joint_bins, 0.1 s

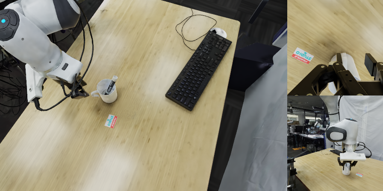R joints -19 43 14 -125 24 172 -94, 531 -42 95, 9 19 -98, -86 50 2, 44. Camera 911 -143 705, -29 34 -90, 75 66 1

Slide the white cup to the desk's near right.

130 132 128 131 127 129 130 127
